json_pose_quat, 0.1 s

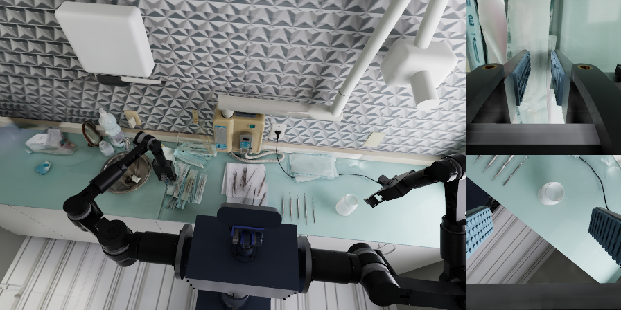R 292 -492 402, 27 -1 -96, 64 -74 19, 84. L 445 416 30, 1 0 -100, -2 100 0, 21. Camera -196 30 1298, 56 4 -83, 10 -100 2
{"right": {"position": [0.292, -0.492, 0.402], "rotation": [0.052, 0.925, 0.354, 0.127], "gripper": 0.084}, "left": {"position": [0.445, 0.416, 0.030], "rotation": [0.005, -0.011, 1.000, 0.001], "gripper": 0.021}}

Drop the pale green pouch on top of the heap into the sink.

{"right": {"position": [0.292, -0.492, 0.403], "rotation": [0.052, 0.925, 0.354, 0.128]}, "left": {"position": [0.445, 0.416, 0.028], "gripper": 0.023}}
